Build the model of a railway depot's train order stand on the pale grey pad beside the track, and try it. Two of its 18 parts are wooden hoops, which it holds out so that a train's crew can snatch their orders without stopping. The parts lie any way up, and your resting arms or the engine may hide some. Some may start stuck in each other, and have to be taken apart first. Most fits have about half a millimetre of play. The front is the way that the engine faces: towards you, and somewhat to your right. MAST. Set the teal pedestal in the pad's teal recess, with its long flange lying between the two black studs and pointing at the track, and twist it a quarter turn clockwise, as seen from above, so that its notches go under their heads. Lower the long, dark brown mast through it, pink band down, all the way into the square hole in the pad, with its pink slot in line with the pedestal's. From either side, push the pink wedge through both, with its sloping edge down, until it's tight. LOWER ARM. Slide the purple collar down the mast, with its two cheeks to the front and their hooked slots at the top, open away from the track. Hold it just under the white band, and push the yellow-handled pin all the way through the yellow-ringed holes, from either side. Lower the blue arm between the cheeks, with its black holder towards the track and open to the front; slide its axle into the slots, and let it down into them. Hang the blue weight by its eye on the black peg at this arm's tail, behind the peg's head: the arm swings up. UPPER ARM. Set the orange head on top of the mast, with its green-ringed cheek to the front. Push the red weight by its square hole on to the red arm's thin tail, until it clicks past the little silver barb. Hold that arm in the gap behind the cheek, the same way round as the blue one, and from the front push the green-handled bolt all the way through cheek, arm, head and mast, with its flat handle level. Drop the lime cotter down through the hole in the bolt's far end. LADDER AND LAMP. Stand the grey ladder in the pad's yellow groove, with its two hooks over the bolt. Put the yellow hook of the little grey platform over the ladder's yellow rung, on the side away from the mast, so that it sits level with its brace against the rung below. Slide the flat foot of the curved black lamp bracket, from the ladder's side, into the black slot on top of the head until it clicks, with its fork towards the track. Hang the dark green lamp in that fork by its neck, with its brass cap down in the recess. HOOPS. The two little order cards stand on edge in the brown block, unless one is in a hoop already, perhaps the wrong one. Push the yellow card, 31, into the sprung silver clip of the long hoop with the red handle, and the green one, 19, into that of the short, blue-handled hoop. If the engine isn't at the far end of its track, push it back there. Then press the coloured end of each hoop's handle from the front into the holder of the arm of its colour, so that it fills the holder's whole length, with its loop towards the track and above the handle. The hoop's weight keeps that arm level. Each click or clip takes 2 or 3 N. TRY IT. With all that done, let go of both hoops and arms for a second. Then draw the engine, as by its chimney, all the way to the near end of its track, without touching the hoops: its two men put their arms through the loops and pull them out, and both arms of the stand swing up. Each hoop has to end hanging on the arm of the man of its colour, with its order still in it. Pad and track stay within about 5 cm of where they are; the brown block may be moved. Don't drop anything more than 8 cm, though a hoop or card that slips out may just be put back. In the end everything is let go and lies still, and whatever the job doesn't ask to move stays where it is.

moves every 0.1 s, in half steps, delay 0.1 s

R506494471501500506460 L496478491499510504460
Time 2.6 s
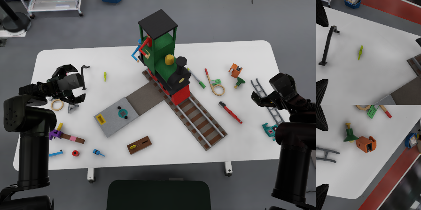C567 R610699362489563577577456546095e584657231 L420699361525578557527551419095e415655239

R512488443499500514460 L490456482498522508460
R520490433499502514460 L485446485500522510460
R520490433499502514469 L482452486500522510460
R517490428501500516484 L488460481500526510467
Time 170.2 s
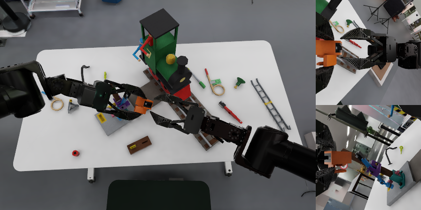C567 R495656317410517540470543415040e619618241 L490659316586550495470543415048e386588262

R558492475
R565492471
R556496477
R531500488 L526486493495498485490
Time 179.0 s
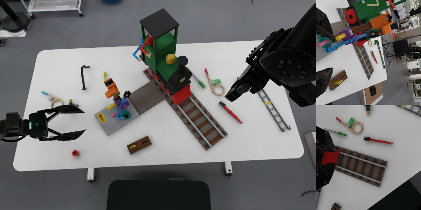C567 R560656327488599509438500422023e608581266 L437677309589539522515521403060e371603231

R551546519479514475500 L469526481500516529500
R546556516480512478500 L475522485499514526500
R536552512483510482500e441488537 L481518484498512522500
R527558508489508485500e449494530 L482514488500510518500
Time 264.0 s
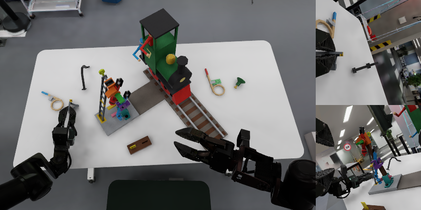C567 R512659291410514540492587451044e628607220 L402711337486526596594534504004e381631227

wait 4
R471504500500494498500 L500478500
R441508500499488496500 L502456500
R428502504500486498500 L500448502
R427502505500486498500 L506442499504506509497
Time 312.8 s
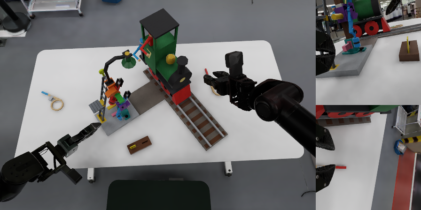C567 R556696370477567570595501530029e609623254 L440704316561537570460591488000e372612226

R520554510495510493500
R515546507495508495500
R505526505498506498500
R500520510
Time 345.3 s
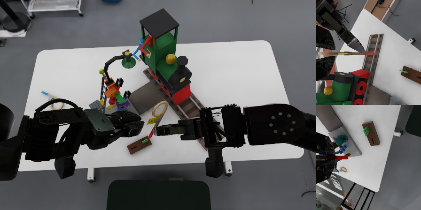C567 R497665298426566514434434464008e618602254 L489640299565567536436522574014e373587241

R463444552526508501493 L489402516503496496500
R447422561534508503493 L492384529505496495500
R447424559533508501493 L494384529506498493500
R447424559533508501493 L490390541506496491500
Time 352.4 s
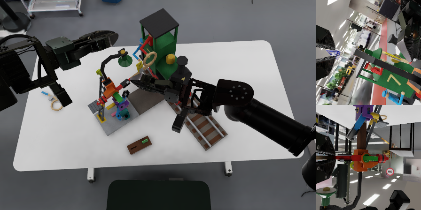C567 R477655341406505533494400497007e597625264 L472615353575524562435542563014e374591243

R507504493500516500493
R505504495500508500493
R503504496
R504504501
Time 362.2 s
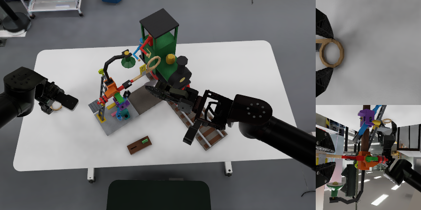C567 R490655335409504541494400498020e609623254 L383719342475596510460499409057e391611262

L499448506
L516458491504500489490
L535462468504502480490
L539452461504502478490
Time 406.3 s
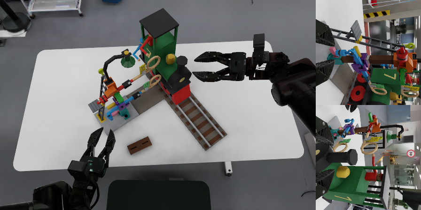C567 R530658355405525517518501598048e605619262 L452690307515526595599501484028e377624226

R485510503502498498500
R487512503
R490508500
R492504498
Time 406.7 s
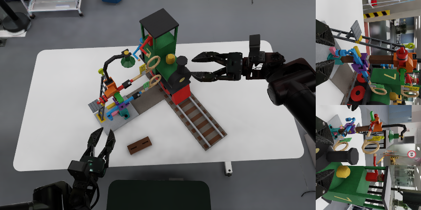C567 R528660356405525517518500598048e603620263 L452690307515526595599501484028e377624226

R494502499
R494502499
R496502499
R496502497
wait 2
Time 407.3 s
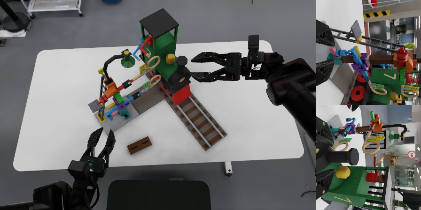C567 R527660355405526517517500599048e602620263 L452690307515526595599501484028e377624226

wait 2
R489504502
R479506502
R475506501
R480506500
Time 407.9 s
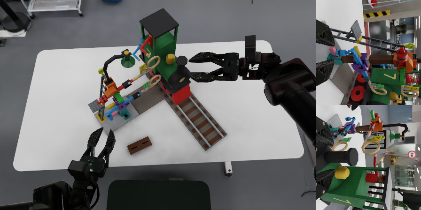C567 R525661356405526517517500598048e602621264 L452690307515526595599501484028e377624226

R487506501500498498500
R487504501
R487502503
R485502503
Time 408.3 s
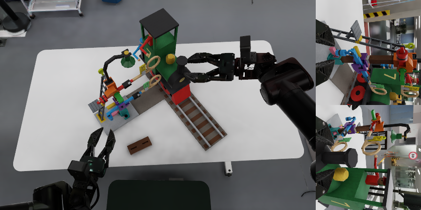C567 R522662356405526516516499599048e600621264 L452690307515526595599501484028e377624226

R487504501
R494502501
hold
hold
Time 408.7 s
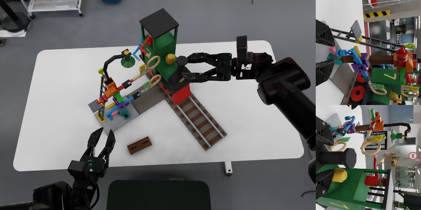C567 R521662356405526516516499599048e600621265 L452690307515526595599501484028e377624226

hold
R498500502500500500460
R498500502500500500460
R500500500500500500460
R500500498500500500475
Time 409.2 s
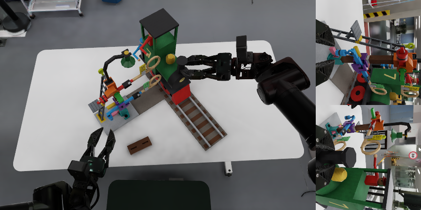C567 R520662356405526516517499599026e599622265 L452690307515526595599501484028e377624226

R500500498500500500474
R500500500500500500474
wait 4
R511500484
R523500468
R529500459
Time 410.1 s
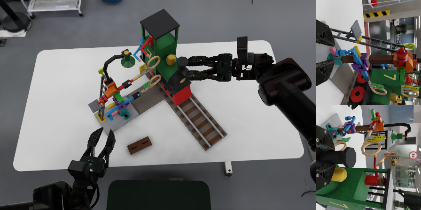C567 R522662355405527516517499599026e601621263 L452690307515526595599501484028e377624226

R529500459
R529500459
R529500459
R529500459
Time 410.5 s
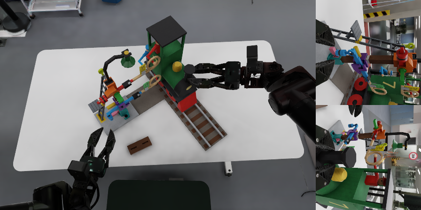C567 R527662347405527516517499599026e609620257 L452690307515526595599501484028e377624226

R529500459
R529500459
R531500459
R531500459
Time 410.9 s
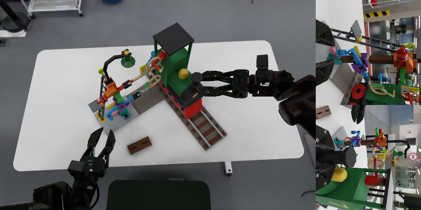C567 R533662339405526516517499599026e615617250 L452690307515526595599501484028e377624226

R531500459
R528500461
R528500461
R530500461
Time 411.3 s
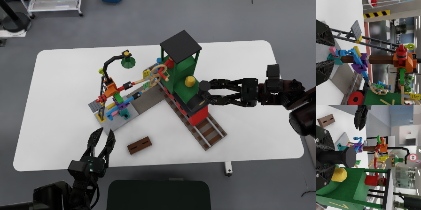C567 R538662331405526516516499599026e620614243 L452690307515526595599501484028e377624226

R531500459
R531500459
R530500461
R530500461
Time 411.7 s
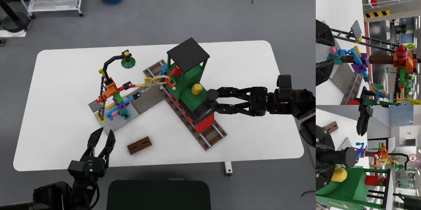C567 R544662323405526516516499599026e624611237 L452690307515526595599501484028e377624226

R530500461
R531500459
R531500459
R530500461
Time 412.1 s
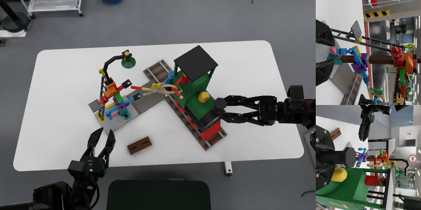C567 R549662315405526516516499599026e626607231 L452690307515526595599501484028e377624226

R530500461
R530500461
R532500462
R532500462
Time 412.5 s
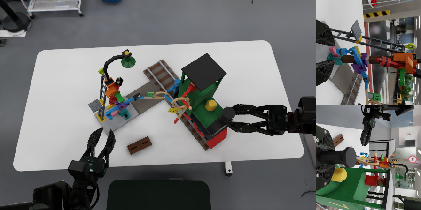C567 R555662307405526516516499599026e629603227 L452690307515526595599501484028e377624226

R530500463
R521500478
R518500481
R518500481
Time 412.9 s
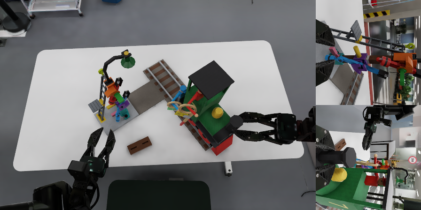C567 R559662301405526516516499599026e630599223 L452690307515526595599501484028e377624226

R518500481
R512500490
R510500492
R510500490
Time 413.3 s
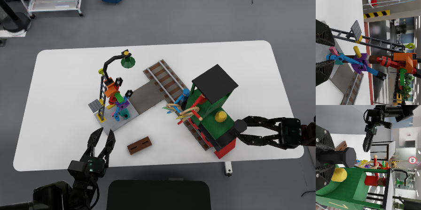C567 R561662298405526516516499599026e630597221 L452690307515526595599501484028e377624226

R510500490
R512500492
R512500490
R510500490
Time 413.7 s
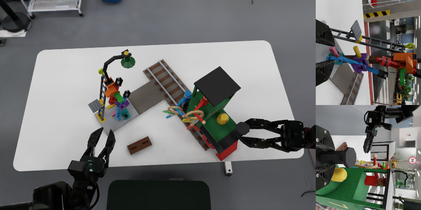C567 R563662296405526516516499599026e630596221 L452690307515526595599501484028e377624226

R507500495
R504500499
R504500499
R504500499
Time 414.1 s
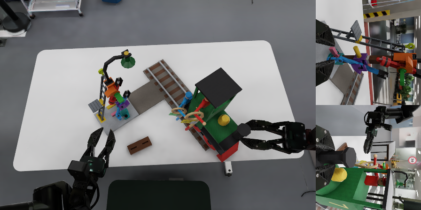C567 R563662295405526516516499599026e630596220 L452690307515526595599501484028e377624226

R504500499
R504500499
R504500499
R504500499
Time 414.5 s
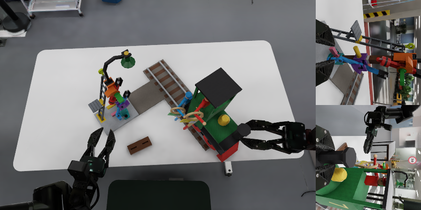C567 R563662295405526516516499599026e630596220 L452690307515526595599501484028e377624226

R504500499
R504500499
R504500499
R504500499
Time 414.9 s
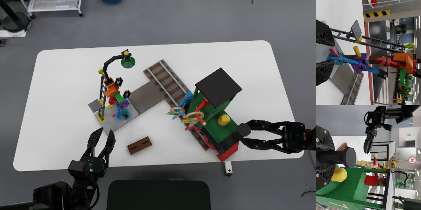C567 R563662295405526516516499599026e630596220 L452690307515526595599501484028e377624226

R504500499
R504500499
R504500499
R504500501
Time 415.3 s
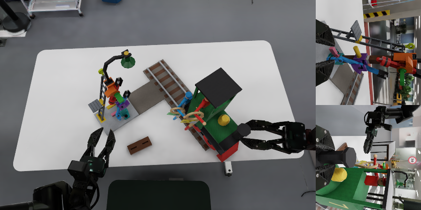C567 R563662295405526516516499599026e630596220 L452690307515526595599501484028e377624226

R504500501
R504500499
R504500499
R504500499
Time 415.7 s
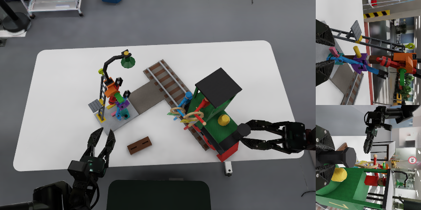C567 R563662295405526516516499599026e630596220 L452690307515526595599501484028e377624226

R504500499
R504500499
R504500499
R504500499
R504500499
R504500499
R504500499
R504500499
R504500499
R504500499
R504500501
R504500499
R504500499
R504500499
R504500499
R504500499500500500523
R504500499500500500523
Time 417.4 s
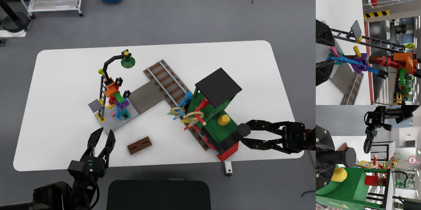C567 R563662295405526516516499599027e630596220 L452690307515526595599501484028e377624226

R504500501500502500520
R501500504500502500509
hold
hold
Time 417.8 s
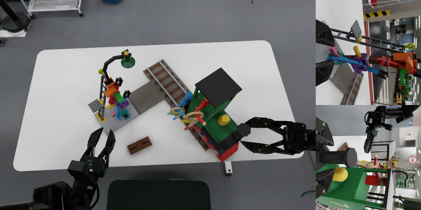C567 R564663295405526516517499599047e630596220 L452690307515526595599501484028e377624226

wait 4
R521492496
R540488494
R538494496
R530498494
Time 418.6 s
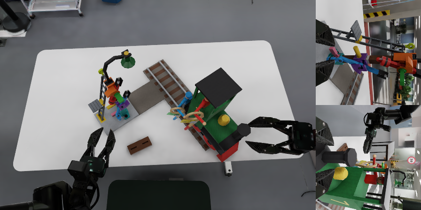C567 R568661294405526516516499599047e631595219 L452690307515526595599501484028e377624226

R530494492
R532494494
R526496495
R521498496
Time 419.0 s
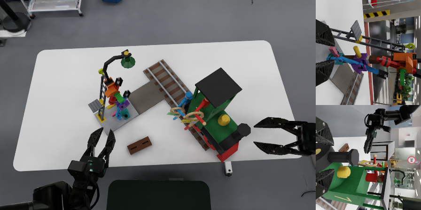C567 R573659294405526516516499599047e631594219 L452690307515526595599501484028e377624226

R519500496
R517500495
R517498495
R517498495
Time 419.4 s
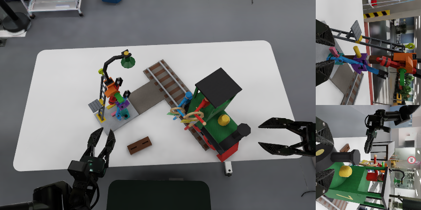C567 R576659293405526516516499599047e631593218 L452690307515526595599501484028e377624226

R513500497
R507502497
R504500499
hold
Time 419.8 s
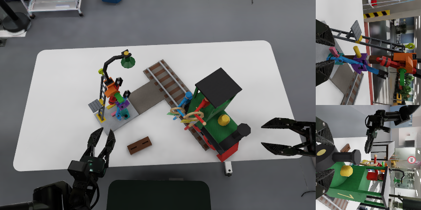C567 R578658293405526516517499599047e631593218 L452690307515526595599501484028e377624226

hold
hold
hold
hold
hold
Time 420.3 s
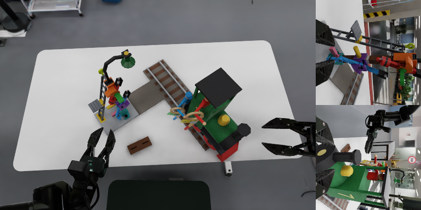C567 R578658293405526516517499599047e631593218 L452690307515526595599501484028e377624226

hold
hold
hold
hold
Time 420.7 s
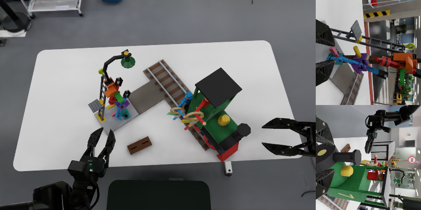C567 R578658293405526516517499599047e631593218 L452690307515526595599501484028e377624226

hold
hold
hold
hold
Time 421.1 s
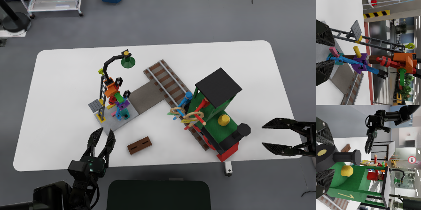C567 R578658293405526516517499599047e631593218 L452690307515526595599501484028e377624226

done
